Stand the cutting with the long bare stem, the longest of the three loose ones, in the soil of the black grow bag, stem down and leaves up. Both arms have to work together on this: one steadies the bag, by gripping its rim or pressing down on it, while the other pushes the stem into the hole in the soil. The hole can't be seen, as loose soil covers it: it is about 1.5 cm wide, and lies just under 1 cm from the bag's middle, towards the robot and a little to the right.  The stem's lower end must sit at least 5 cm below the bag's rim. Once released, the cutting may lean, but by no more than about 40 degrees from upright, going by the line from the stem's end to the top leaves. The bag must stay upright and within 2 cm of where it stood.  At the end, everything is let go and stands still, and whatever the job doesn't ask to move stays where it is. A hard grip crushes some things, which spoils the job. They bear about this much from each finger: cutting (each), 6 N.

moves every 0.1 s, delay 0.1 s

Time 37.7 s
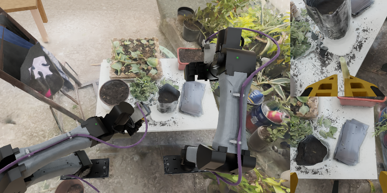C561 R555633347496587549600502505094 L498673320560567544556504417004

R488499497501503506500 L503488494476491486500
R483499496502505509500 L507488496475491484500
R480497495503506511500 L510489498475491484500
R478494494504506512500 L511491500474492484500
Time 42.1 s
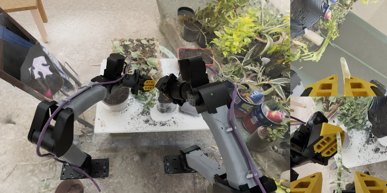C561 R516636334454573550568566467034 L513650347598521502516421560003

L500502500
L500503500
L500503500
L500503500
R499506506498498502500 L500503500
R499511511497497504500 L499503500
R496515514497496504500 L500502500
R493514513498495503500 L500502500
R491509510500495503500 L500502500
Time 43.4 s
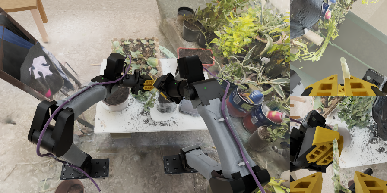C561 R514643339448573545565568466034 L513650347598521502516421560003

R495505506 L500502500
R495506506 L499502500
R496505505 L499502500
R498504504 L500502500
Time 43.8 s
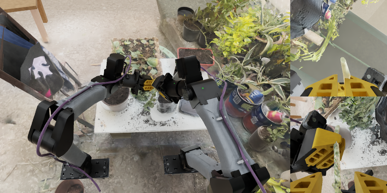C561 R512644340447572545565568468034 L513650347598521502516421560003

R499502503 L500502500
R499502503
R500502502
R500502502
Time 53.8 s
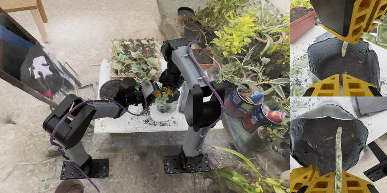C561 R530671349499598482580490441004 L520678350591531526529497404000

R494503499498499507500 L499505500
R494501499499499506500 L499505500
R493500499499499506500 L499505500
R493500499499499505500 L499505500
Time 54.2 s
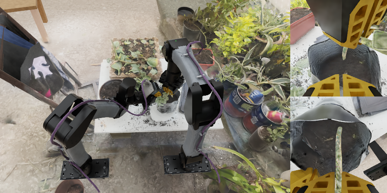C561 R530673350498598480581490442004 L520678350591531527529497404000

R494500499499499505500 L499505500
R495500499499499504500 L499505499
R497500499500499503500 L499505499
L499505499
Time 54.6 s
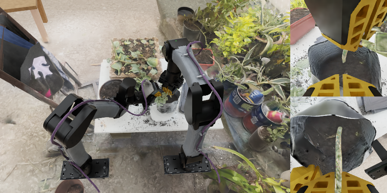C561 R529673349495598479581492442004 L521678350591531527529497404000

L499505499
L499505499
L499504499
L499504499
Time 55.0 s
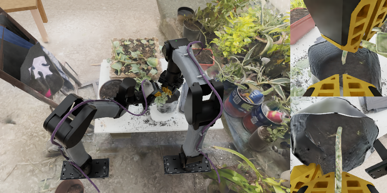C561 R528672349493597479582493443004 L521678350591531527529497404000

R501508501496500503500 L499504500
R501516501491500506500 L499504499
R502521502489501508500 L499504499
R501522502489500508500 L499504499
R499516501492500507500 L499504500
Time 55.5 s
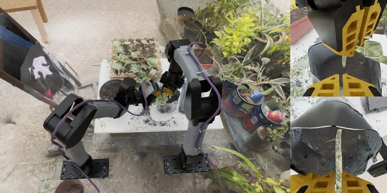C561 R529677350488595472581493442004 L521678350591531527529497404000

R498512501493499506500 L499504499
R497508500495499504500 L499504499
R498508500496500503500 L499504499
R499506500497500503500 L499504500
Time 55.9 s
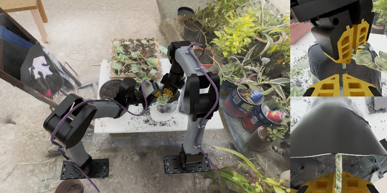C561 R529681350484593466582493442004 L521678350591531527529497404000

R499506500498500502500 L499504500
R500508501497500502500 L499504499
R500511501496500503500 L499503499
R501512502495500503500 L500503499
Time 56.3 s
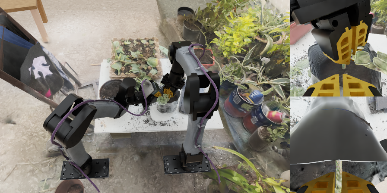C561 R530682351482592465582494442004 L521678350591531527529497404000

R501509502496500502500 L499503499
R499506501 L499503499
R498502501 L499503499
R498501501 L500502499
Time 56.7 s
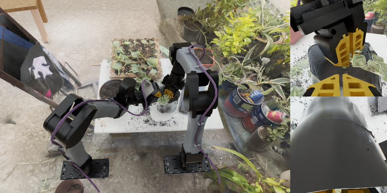C561 R530684351480590462582494442004 L521678350591531527529497404000

R498501501 L500502499
R498501501 L500502500
hold
hold
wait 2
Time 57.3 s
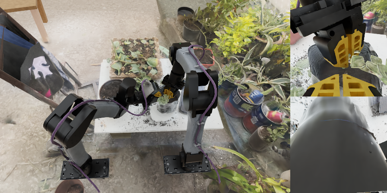C561 R530685351480590462581494442004 L521678350591531527529497404000

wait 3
R502502500498501501500 L500503499
R503505500497501502500 L500504500
R503506500496501502500 L500505499
R504506499496501502500 L500505499
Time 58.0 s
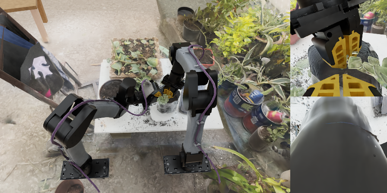C561 R530686352479589461582494442004 L521678350591531527529497404000

R504505499497501502500 L499505499
R503504499497500503500 L499506500
R503505499497500502500 L499506499
R503505499497501501500 L500505499
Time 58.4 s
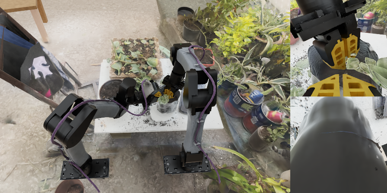C561 R530687352476588459582495442004 L521678350592530526529497404000

R503505499 L499505499
R504505499 L499505499
R504505499 L499505499
R504505499 L499505499
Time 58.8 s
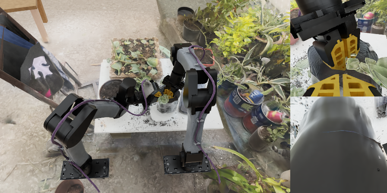C561 R530687352475587458582495442004 L521678350592530526528497404000

R505505499 L499505500
R505505499 L499505499
R505505499 L499505499
R504505500 L499505499
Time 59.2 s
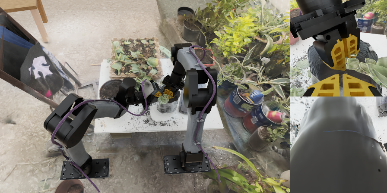C561 R530687352473587458581496442004 L521678350592530526528497404000

R504505500 L499505499
R504504500 L499505499
R504504500 L499505499
R504504500 L499505499
R504504500 L499505499
R503504500 L499505499
R503504500 L499504500
R503504500 L499504500
R503504500 L499504500
R503504500 L499504499
R503504500 L499504499
R503504500 L499504499
R502504500502500497500 L499504499
R501503501505500495500 L499504499
R501504501507500494500 L499504499
R501504503510500492500 L499504499
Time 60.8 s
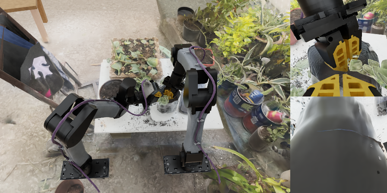C561 R530688350474586456581495442004 L521678350592530526528498404000

R501504505510500492500 L499504499
R501504507509499493500 L499504500
R502503507508499494500 L499504500
R502502507507498494500 L499504500
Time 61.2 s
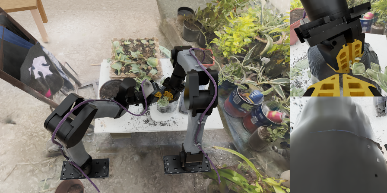C561 R530689350475588459580495440004 L521678350592530526528498404000

R502502507507498494500 L499504500
R502502507507498494500 L499503500
R502502507507498495500 L499504500
R502502507507498495500 L499504499
R502502507507498495500 L499503500
R502502507507498495500 L499503500
R502502507507498495500 L499503500
R501502507507498495500 L499504499
R501502506507498495500 L499504499
R501502507507498495500 L499504500
R502502507507498495500 L499504500
R502502507507498495500 L499503500
